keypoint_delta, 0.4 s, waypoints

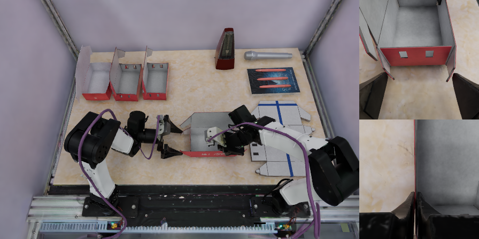R 148 920 361, -53 85 -1, 0 1 100, 2. L -33 917 408, 98 19 0, 0 -1 -100, 90. Camera 969, -3 87 49, 100 4 0

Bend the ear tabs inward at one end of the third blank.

R500500500500500505500500496 L499501500501501506499503497
